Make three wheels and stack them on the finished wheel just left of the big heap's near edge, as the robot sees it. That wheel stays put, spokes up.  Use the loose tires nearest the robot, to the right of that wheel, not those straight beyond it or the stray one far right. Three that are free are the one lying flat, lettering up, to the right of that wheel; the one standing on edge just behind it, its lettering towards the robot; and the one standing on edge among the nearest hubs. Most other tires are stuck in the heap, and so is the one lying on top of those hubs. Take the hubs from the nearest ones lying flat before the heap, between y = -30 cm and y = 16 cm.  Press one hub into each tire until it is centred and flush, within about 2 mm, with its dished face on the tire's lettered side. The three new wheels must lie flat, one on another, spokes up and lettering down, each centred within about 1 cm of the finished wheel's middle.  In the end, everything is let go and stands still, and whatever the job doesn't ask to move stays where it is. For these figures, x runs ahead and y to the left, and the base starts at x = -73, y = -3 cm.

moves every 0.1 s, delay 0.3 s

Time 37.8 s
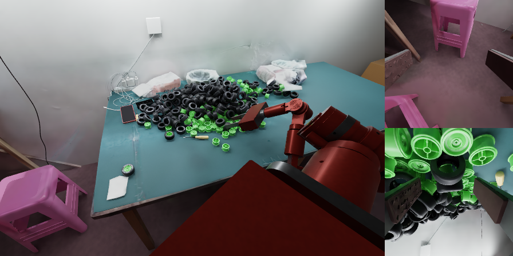C542 R548640412438565545442501419066e589631324 L340686260448565555573501568094e422638164 E458542

R498505502500501501500
R499502501
hold
hold
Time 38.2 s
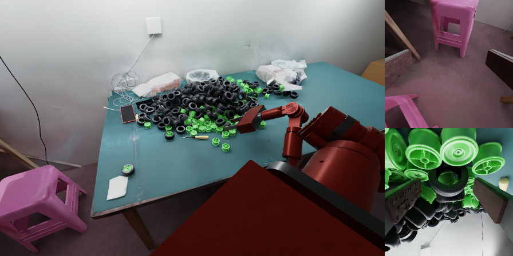C542 R547644412438565545442500419066e588631323 L340686260448565555573501568094e422638164 E458542

hold
R500500499500500500460
R500500499500500500460
R500500500500500500460
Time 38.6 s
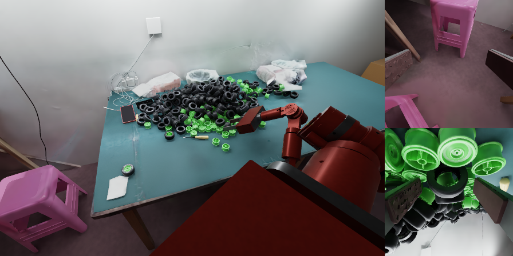C542 R547645413438564545441500419066e587632322 L340686260448565555573501568094e422638164 E458542

R500500500500500500460
R500500500500500500460
R500500500500500500460
R500497500
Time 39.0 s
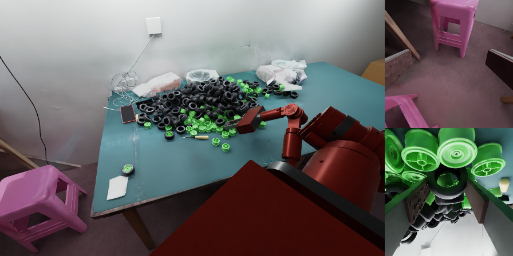C542 R547645412438564545441500419044e587632322 L340686260448565555573501568094e422638164 E458542

R501494500
R503487498
R504481497
R504478497504494496490
R504477496508488493490
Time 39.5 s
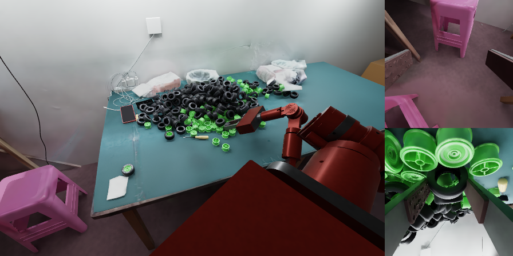C542 R547644412438565545441500419044e588631323 L340686260448565555573501568094e422638164 E458542

R503483495515479488490
R501490495521471484490
R500496495525466482490
R499499495528462481490
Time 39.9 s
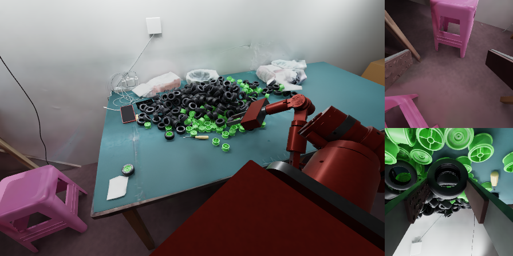C542 R548635410437565542453512412044e593628327 L340686260448565555573501568094e422638164 E458542

R499499496529461482490
R498499495529461483490
R499500495529461484490
R498500495529461485490
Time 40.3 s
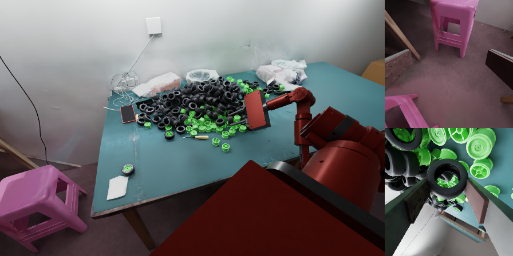C542 R548633408435568534513554417044e603623331 L340686260448565555573501568094e422638164 E458542

R498501496530460486490
R498502496530459487490
R499503496529460488490
R498504495529460490490
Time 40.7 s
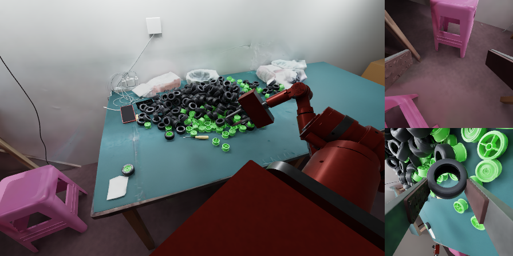C542 R547633406434571525566571474044e611617334 L340686260448565555573501568094e422638164 E458542

R498505495530459491490
R498505496530458491490
R498505496529459492490
R498505496527460494490
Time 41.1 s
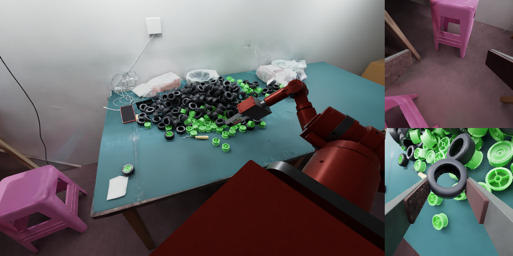C542 R546635403434573515569552550044e615612337 L340686260448565555573501568094e422638164 E458542

R499508496522468496490
R499509497517476497490
R499511499509486498490
R500511500504494500490
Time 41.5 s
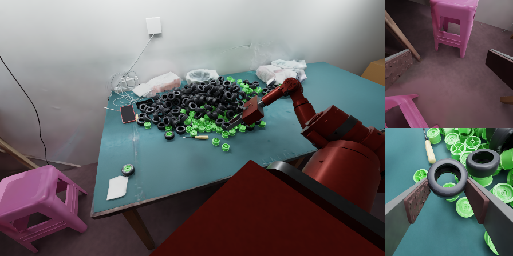C542 R545637402435576507525513596044e616609341 L340686260448565555573501568094e422638164 E458542

R500508499502497500490
R500505500
hold
hold
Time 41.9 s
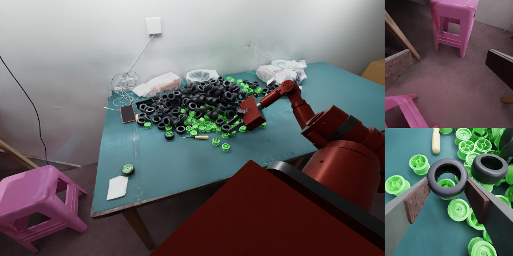C542 R545641402436577505506499600044e616609341 L340686260448565555573501568094e422638164 E458542

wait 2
R500501499
R500502499
R500504500
R501507500
R501508499
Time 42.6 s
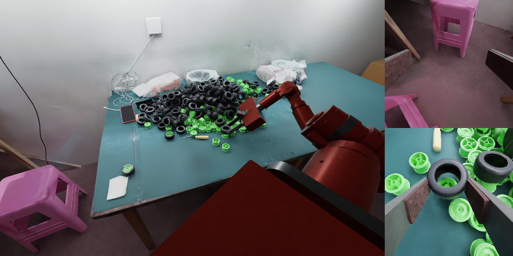C542 R545642401436576504506500600044e616609340 L340686260448565555573501568094e422638164 E458542

R500508499
R499506496
R499504494
R499503495
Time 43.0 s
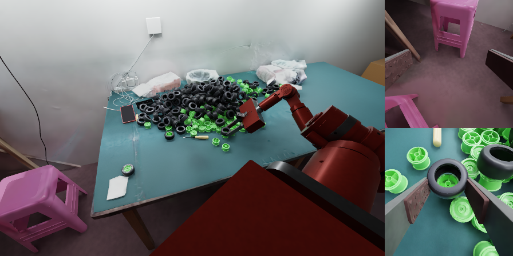C542 R545646401436577504506500600044e616610339 L340686260448565555573501568094e422638164 E458542

R499502495
R499501494
R499501494
R499501495499501500490
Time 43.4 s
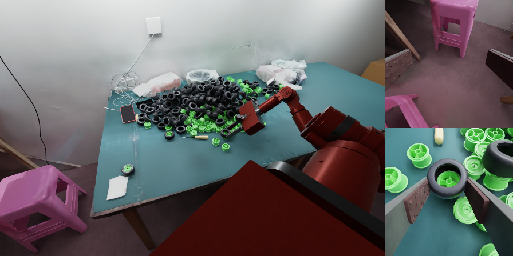C542 R545647400436576505506499600044e617611337 L340686260448565555573501568094e422638164 E458542

R500500496
R500501497
R499502497
R499502496
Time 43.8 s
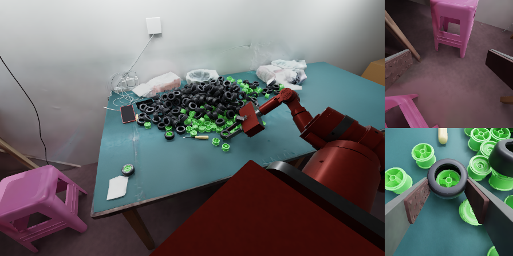C542 R544647397436576505507499600044e617612336 L340686260448565555573501568094e422638164 E458542

R500503496
R500504497
R500505498
R500505499
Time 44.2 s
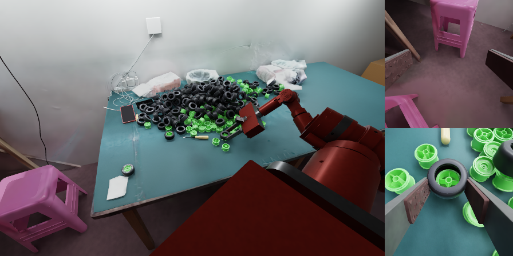C542 R544648396435576505507499600044e618612335 L340686260448565555573501568094e422638164 E458542

R500503500
R500503500
R500504499
R500502499
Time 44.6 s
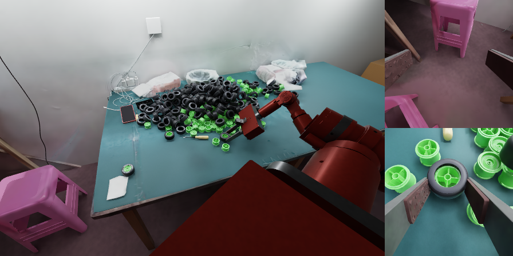C542 R544650395435576504507500600044e618613334 L340686260448565555573501568094e422638164 E458542

hold
hold
hold
R501496500
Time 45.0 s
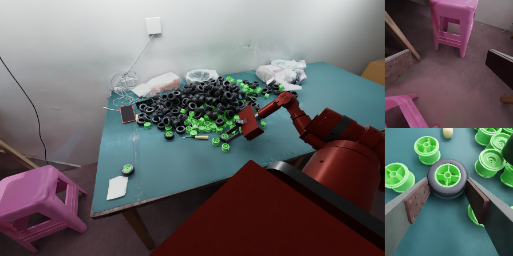C542 R544651395435576504507500600044e617613333 L340686260448565555573501568094e422638164 E458542

R500492500
R495484500
R490478500500501499490
R475478501500504499490
R462480501500506500490
R447484500501507500490
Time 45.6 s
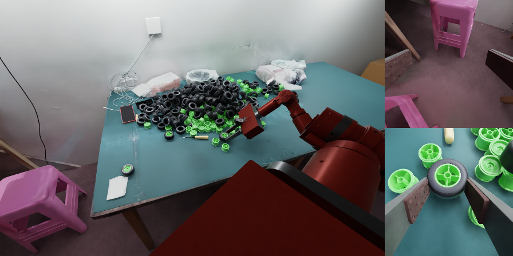C542 R542647395436577504507501600044e616613335 L340686260448565555573501568094e422638164 E458542

R436488500501508500490
R434491498500508501490
R435491499501508501490
R443495499501506501490
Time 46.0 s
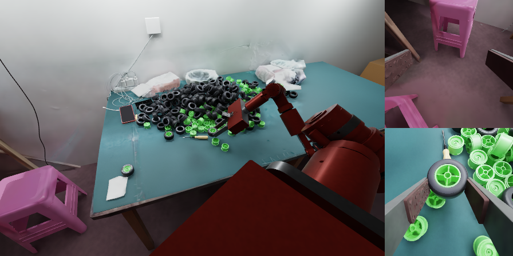C542 R524640395438578510517501598044e606615342 L340686260448565555573501568094e422638164 E458542

R451498499500505500490
R465502499
R477505499
R487505499
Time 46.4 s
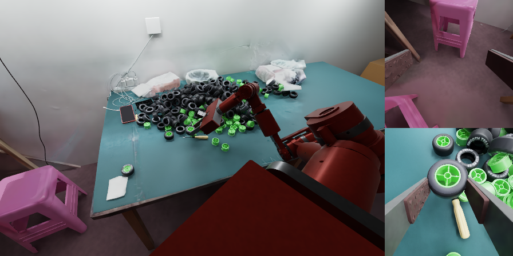C542 R501638395439577517527500596044e588619347 L340686260448565555573501568094e422638164 E458542

R493502500
R496501500
hold
hold
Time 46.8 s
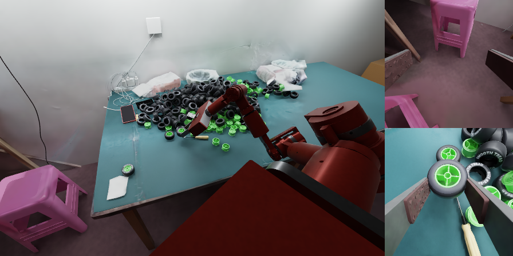C542 R490640394440578518530501595044e579620348 L340686260448565555573501568094e422638164 E458542

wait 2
R496500502
R492501503
R484501505
R477502508
